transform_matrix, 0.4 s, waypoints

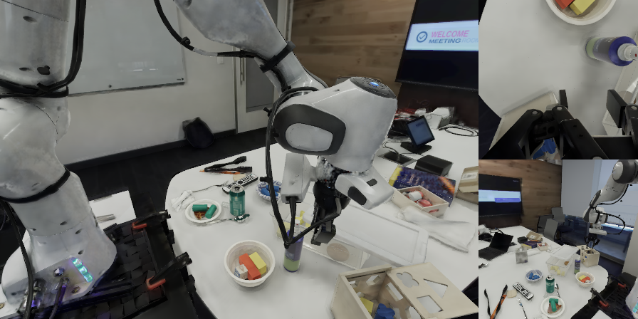R 489 -255 251, 1 17 -99, 70 70 13, 45. Camera 136 -516 652, 45 77 -46, 86 -51 -2
matrix: -0.714 0.700 0.008 0.489 0.691 0.703 0.168 -0.255 0.112 0.125 -0.986 0.251; gripper: 0.045

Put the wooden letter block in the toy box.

matrix: -0.974 0.225 -0.020 0.397 0.224 0.974 0.036 -0.155 0.027 0.031 -0.999 0.201
